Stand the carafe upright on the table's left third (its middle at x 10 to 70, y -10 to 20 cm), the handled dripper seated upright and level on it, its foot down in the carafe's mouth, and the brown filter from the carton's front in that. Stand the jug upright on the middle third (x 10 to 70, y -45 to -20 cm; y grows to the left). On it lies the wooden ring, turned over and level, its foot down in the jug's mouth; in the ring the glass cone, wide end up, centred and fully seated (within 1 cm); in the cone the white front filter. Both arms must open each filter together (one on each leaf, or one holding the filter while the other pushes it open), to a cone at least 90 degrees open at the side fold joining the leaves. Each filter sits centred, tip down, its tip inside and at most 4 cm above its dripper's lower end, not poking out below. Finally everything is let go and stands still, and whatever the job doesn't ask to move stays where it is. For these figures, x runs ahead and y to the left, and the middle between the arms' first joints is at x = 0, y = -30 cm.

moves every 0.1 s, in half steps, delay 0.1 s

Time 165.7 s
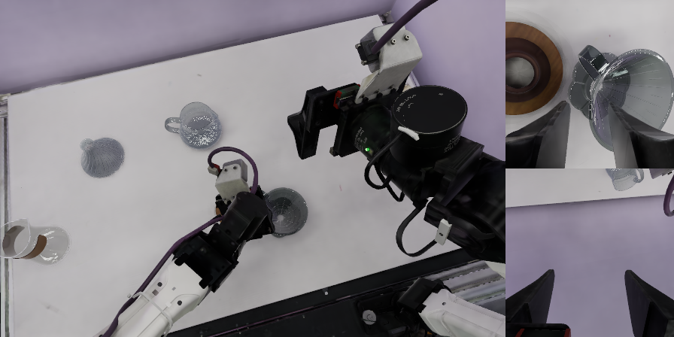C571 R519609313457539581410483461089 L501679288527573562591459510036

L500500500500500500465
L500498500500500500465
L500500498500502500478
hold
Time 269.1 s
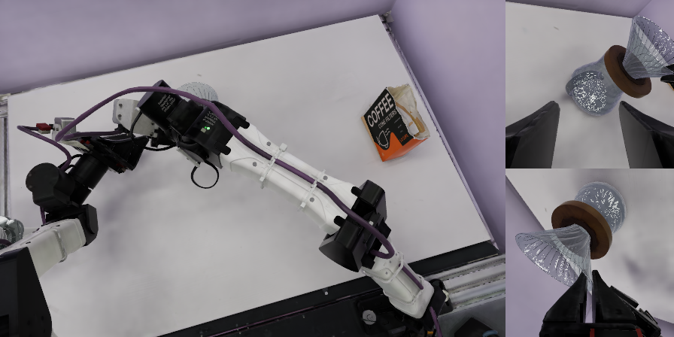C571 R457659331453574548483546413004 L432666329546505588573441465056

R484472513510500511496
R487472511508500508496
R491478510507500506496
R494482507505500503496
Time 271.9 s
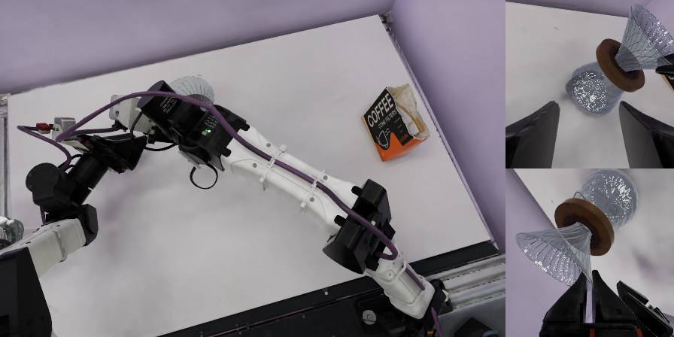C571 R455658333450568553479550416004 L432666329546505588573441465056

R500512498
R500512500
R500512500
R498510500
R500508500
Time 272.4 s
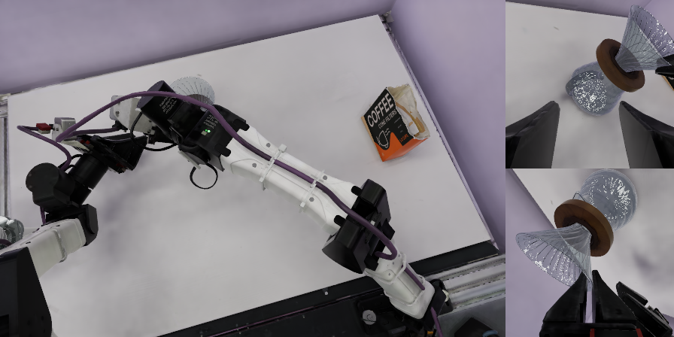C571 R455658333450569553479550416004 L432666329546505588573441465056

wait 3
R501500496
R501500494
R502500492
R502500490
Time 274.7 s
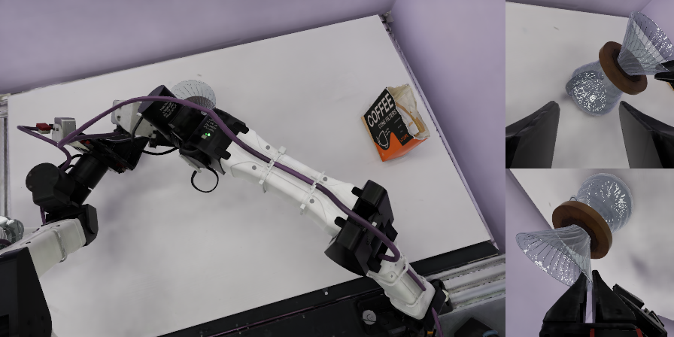C571 R456660332451569553480550416004 L432666329546505588573441465056

R500498502501500502524
R500498502501500502524
R497498503501500502521
R492490506
R492488506503500505500
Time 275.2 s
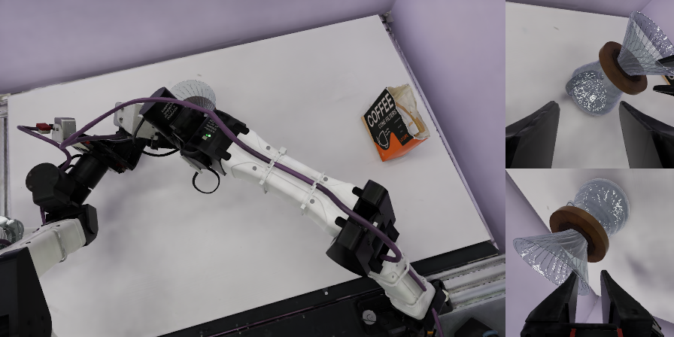C571 R457661331452571552481549415027 L432666329546505588573441465056

R492488506503500505500
R492488506503500505500
R492488506503500505500
R492488506
R492488506
R494492507
R497496503
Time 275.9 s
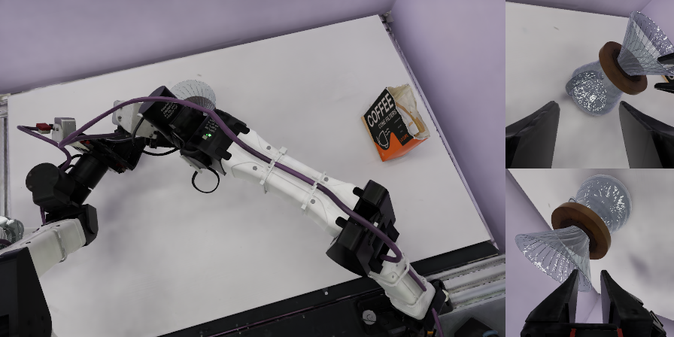C571 R456659332451569553480550416027 L432666329546505588573441465056

R500504502
R502508500
R502508500
R502508500
R502508500
R502508500
R502508500
R500508500
R500508500
R500506500
R502506500
R500506500
R500506500
R500506498
R500506500
R500506500
R502506500
R500506500
R500506500
R500506498
R498494493 L500500500500500500464
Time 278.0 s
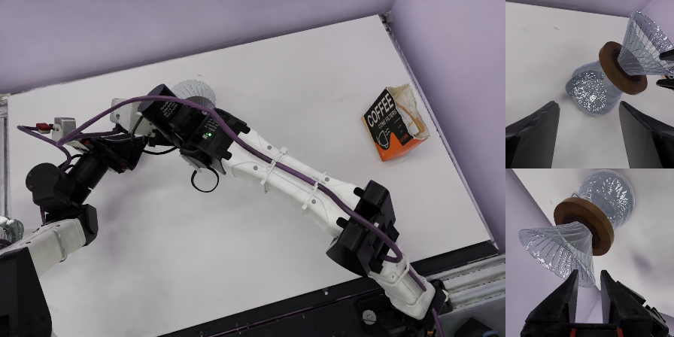C571 R455658332450568553479550416027 L432666329546505588573441465056

R498482485 L500500500500500500464
R494462476 L525494484506500510474
R493450463 L549488469513500520500
R507450454497504497500 L585476443524498537500
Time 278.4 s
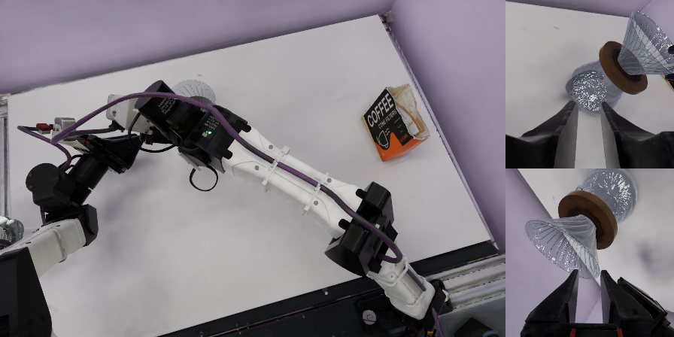C571 R454653331448567553479550416027 L432667328546505589574442466021

R526460453495508497500 L617456429536502553500
R588488463488520497500 L628444425544500561500
R640486476487532503500 L621442430550498564500
R674464482489540512500 L613456438549492566500
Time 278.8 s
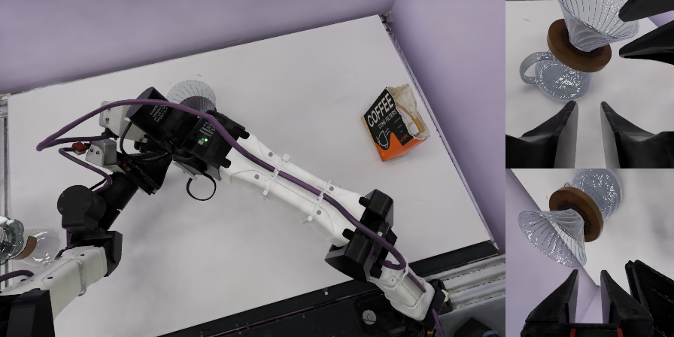C571 R458655324452572550479546413027 L452662316549505587582462456021

R670428504497546528500 L611470446547490568500
R661430514502548533500 L614480457545488567500
R659458508497546528500 L616484468545486567500
R657482499494542523500 L615492480545484565500
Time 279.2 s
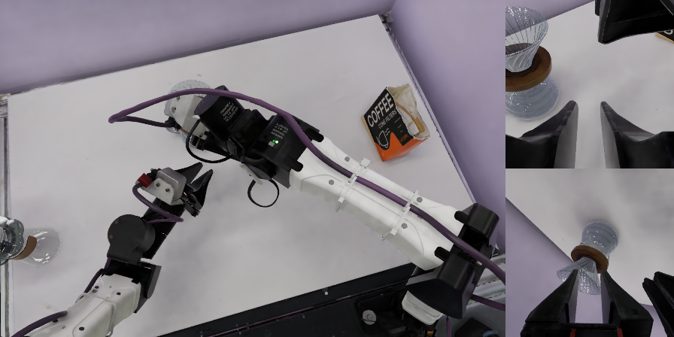C571 R486650322459573554459538417027 L476657306552500585585499448021

R654492494491540520500 L616496490545482565500
R657494491489540520500 L619496510544482563500
R656490488490538522500 L624494523544482561500
R658492487488538522500 L626492526544484561500
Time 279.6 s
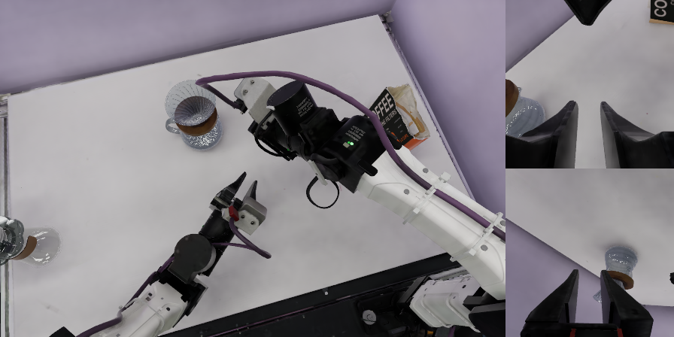C571 R512649323467574559439530427027 L499658301553499585580534451021

R657500482487536519500 L628498524544484561500
R656504480485536517500 L631502521542486562500
R656514472482534514500 L634508518540488562500
R657520466480532513500 L637512514538488563500
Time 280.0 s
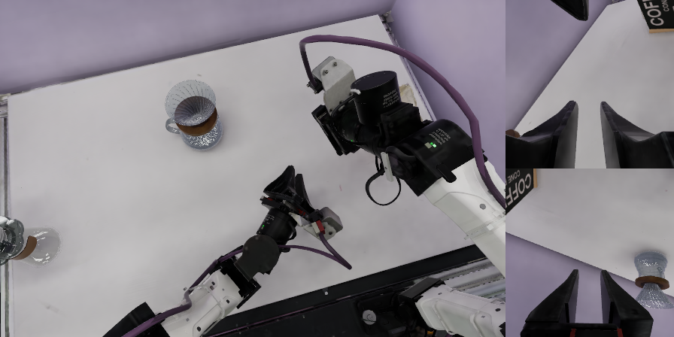C571 R538646324473572563421521443027 L523656304551495586568563463021

R656522463478530515500 L637516512537490565500
R654524461478528515500 L642522511537490567500
R648524461478526513500 L642526509534492569500
R626538468478520513500 L645530508534492570500
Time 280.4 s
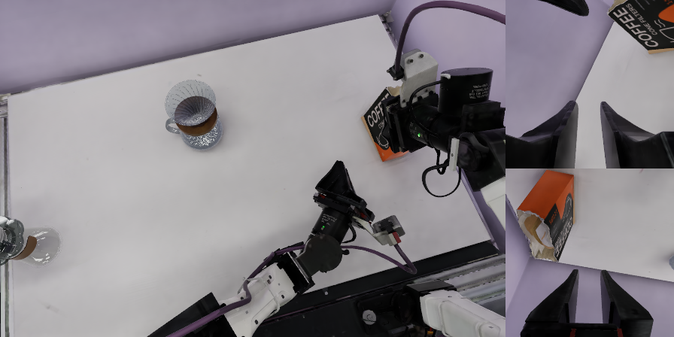C571 R566646323482575564408510462027 L547656306551491585550584479021

R605548477481514512500 L645532506533492572500
R556554492485504511500 L635534504530494570500
R518562503486496507500 L624540501528494567500
R491554504491490504500 L595542499520494559500
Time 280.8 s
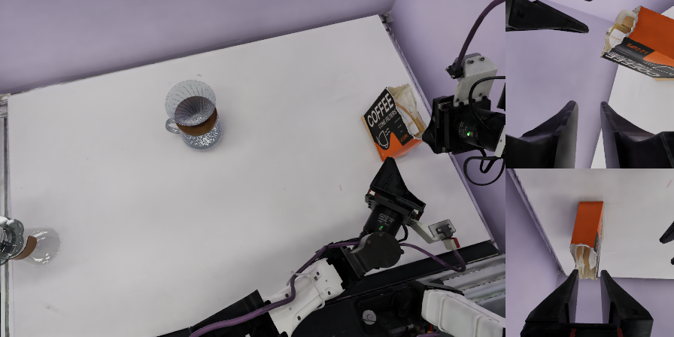C571 R585651322488579561403503476027 L570655307552488585527596496021

R484544506495490503500 L574542500516496551500
R485530502500492502500 L541544500507496539500
R487522501500492502500 L521538499503498528500
R488520497500492502500 L509536496499498520500
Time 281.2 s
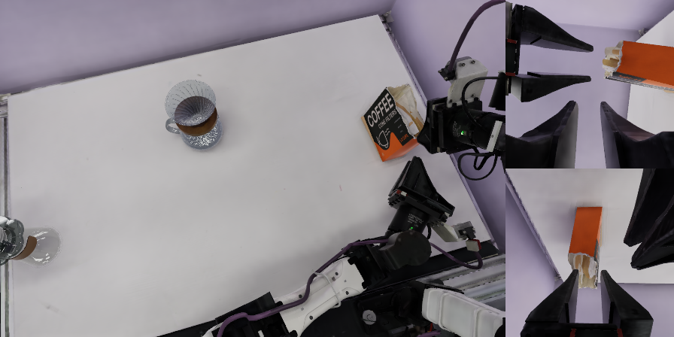C571 R584655323486580559403502475027 L581657308553490584509599506021

R489518495498494501500 L507528496499500512500
R489520493498494501500 L508524494500500508500
R489520493498494501500 L508518494
R491518494498494501500 L508518494
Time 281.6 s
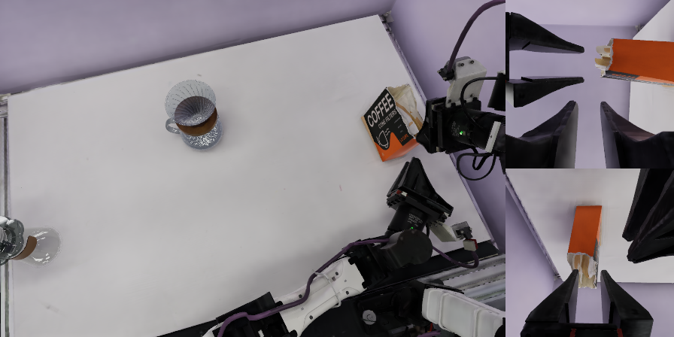C571 R584655323485580559403501474027 L581659308552493585504600505021

R495508497 L506514493
L503508495
hold
hold
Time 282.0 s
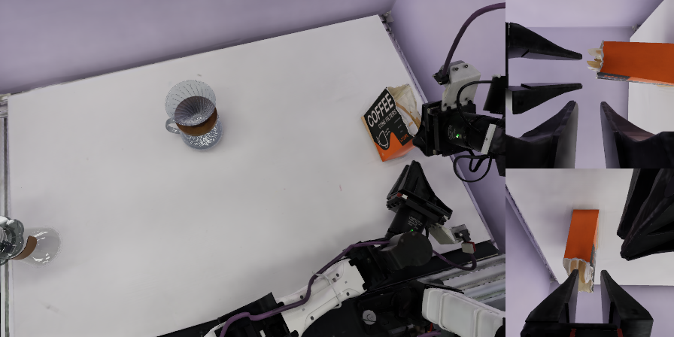C571 R583657323483580558404501472027 L582661307553495585502600505021

L498496501
L498496501
L498496501
L498496501
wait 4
R502504500500500500483
R505508503500500500483
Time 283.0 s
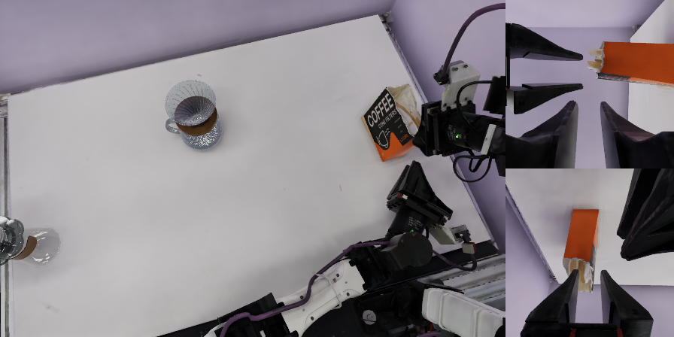C571 R583657323483580558404501472025 L582661307553494585502600505021

R505508503500500500487
R508510508
R512512511 L500496502
R510512509 L500494502
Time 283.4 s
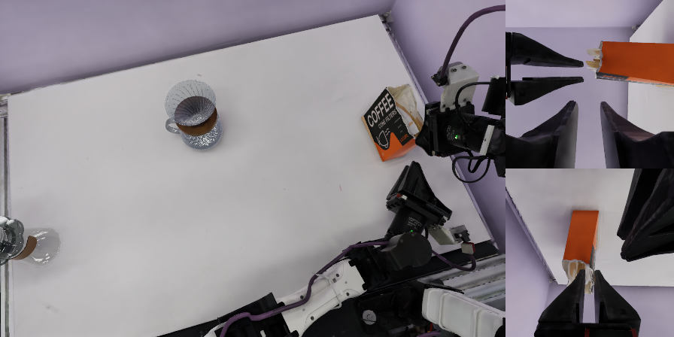C571 R583658323483580558404501471010 L582662307553495585502600505021

R508510508 L500494502
R507506506 L500494502
R507504506 L500494502
R507504504 L500494500
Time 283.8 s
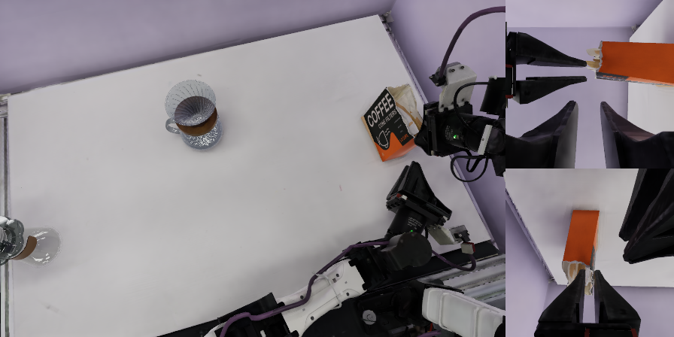C571 R583659324483580558404501470010 L582662307553495585502600505021

R507506504 L500494500
R507504504 L500494500
R505504503 L500494500
L500496500
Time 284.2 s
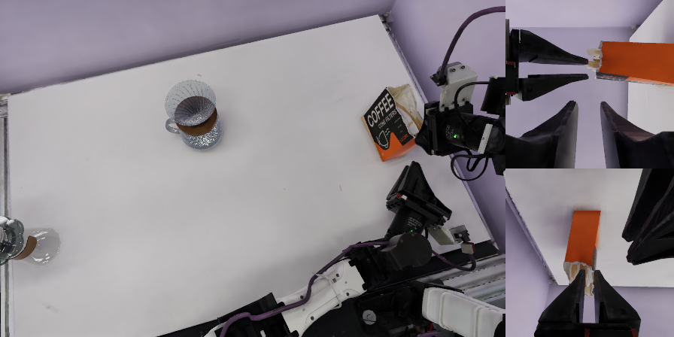C571 R584659324483580558404501471010 L582662307553495585502600505021

L500494500
L500494500
L500494500
L500496500
L500496500
L500496500
L500496500
L500496500
L500496500
L500496500
L500496500
L500496500
L500496500
L500496500
L500496500
L500496500
L500496500
R499498506 L500496500
R499498512 L500496500
R498498514
R497496518 L500496500
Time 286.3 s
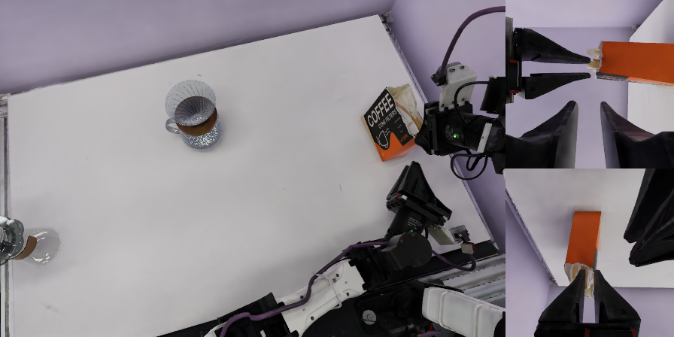C571 R584660324483580557404500471010 L582662307553495585502600505021

R496490524 L500496500
R496484524
R498480524505502497500
R497478520507502498500
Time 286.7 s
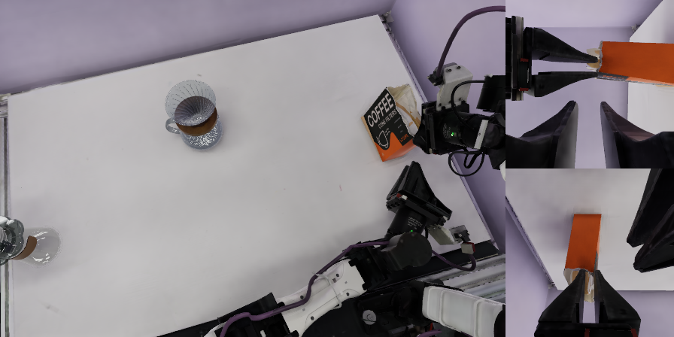C571 R584662325482581555404499471010 L582662307553495585502600505021

R497478518507502498500
R497482514
R499482512
R499484512
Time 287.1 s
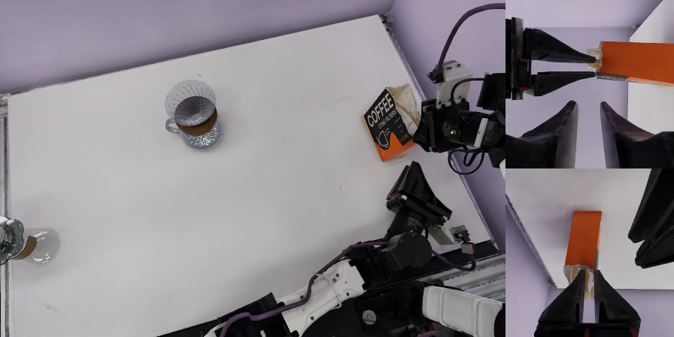C571 R584661326482581556404500471010 L582662307553495585502600505021

R502488509
R503494505
hold
hold
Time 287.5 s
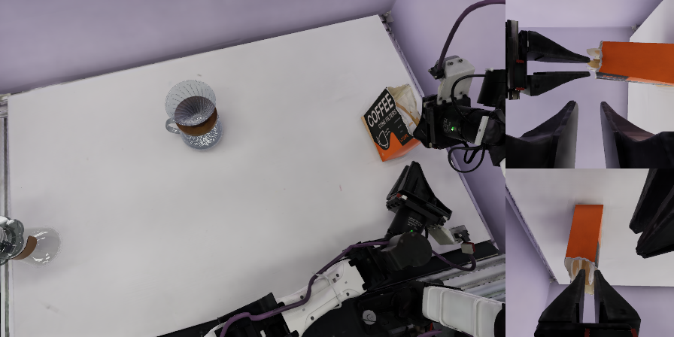C571 R584660328484580558404501472010 L582662307553495585502600505021

hold
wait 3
R497500503
R496500507
R497500505
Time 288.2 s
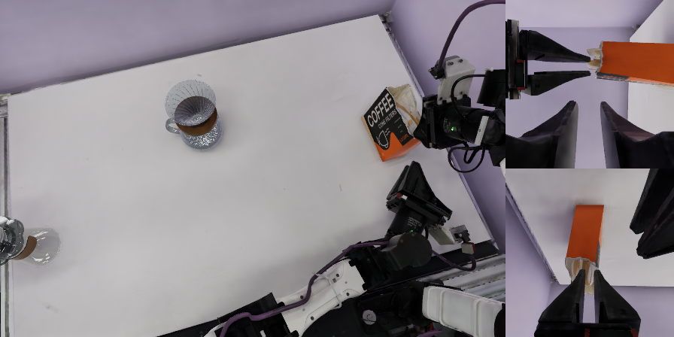C571 R584660328484580558404501472010 L582662307553494585502600505021

R499502506
R501504502
R501506502
R500504502
R500504502
hold
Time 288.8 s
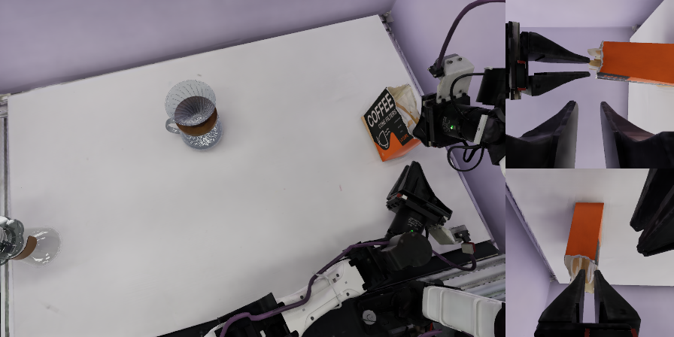C571 R583659328484580558404501472010 L582661307553494585502600505021

hold
hold
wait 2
R500500500500500500495
R500500500498500500495
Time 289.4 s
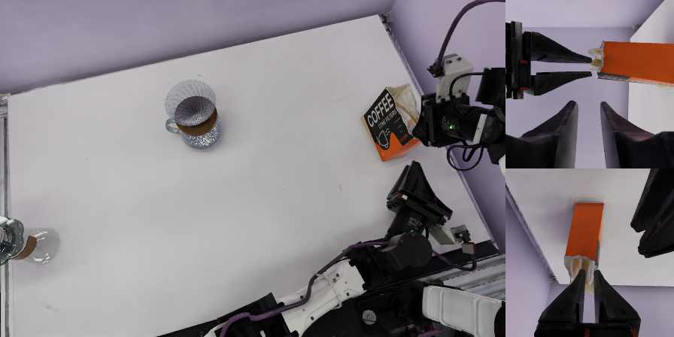C571 R583660328484580558404501472009 L582661307553494585502600505021

hold
hold
R501504496
R500504494
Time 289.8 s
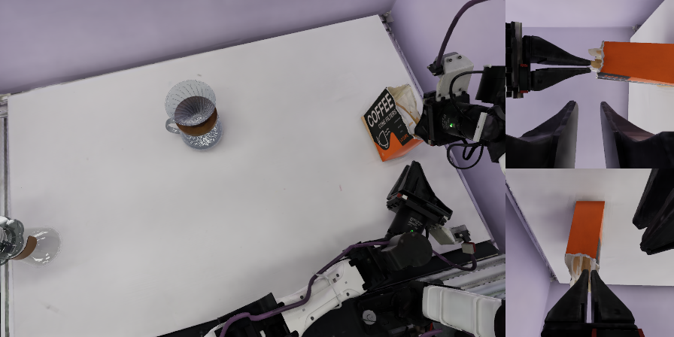C571 R583659329484580558404501472002 L582661307553494585502600505021

R500504494
R500504494
R500504494
R500504494
R500504494
R501504496
R501502496
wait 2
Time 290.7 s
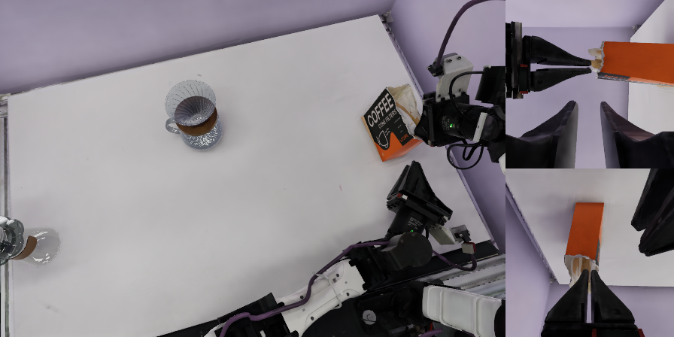C571 R583660329484580558404501472002 L582661307553494585502600505021

hold
R500500498500500500496
hold
hold
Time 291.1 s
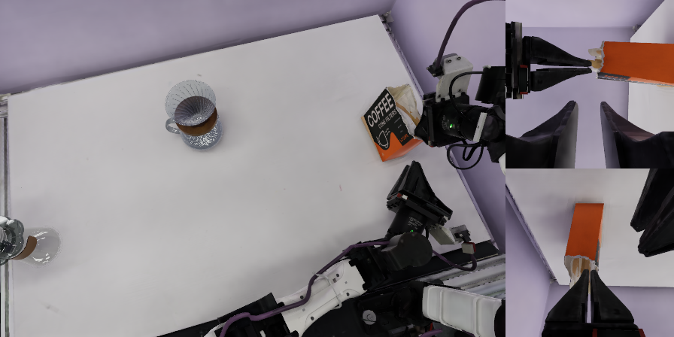C571 R583660329484580557404501472001 L582661307553494585502600505021

hold
hold
R500500500502500500507
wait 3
R500486500
R500470500
R498456500
R498442500
R500434502
R500434500
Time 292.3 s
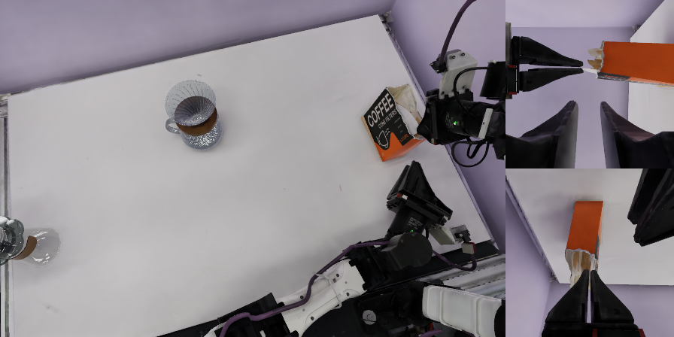C571 R583656328484580557404501472001 L582661307553494585502600505021

R499452498
R497468495
R497484495
R499486498
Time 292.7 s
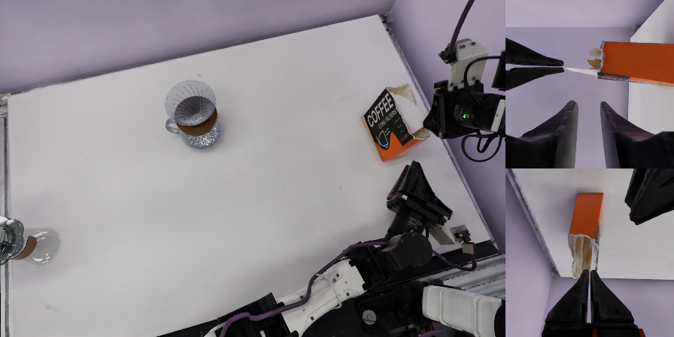C571 R583650328484580558404501472001 L582661307553494585502600505021

R500484502
R499484504
R499484504
R499488504
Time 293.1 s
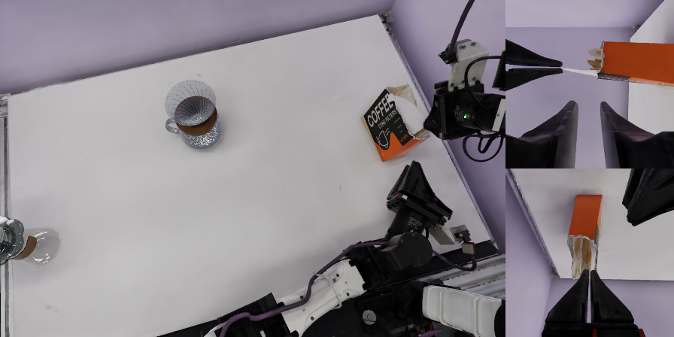C571 R583650328484580557404501472001 L582661307553494585502600505021

R500494502
hold
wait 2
R500470500 L500500500500500500495
R498440500 L500500500500500500495
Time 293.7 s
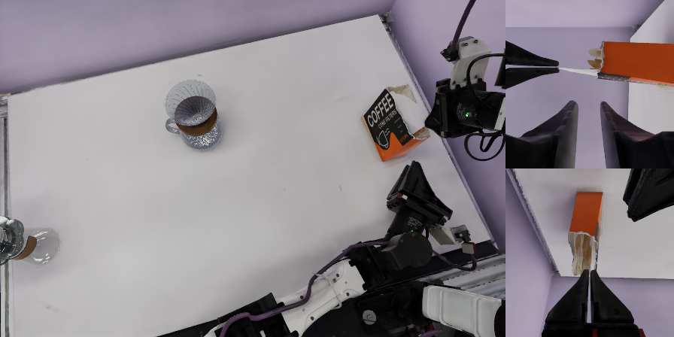C571 R583648328484580558404501472001 L582661307553494585502600505020

R498434500
R497434497 L487496495500502500500
R499448489489498503500 L474490489
R497464489485498502500 L470490488500504500500
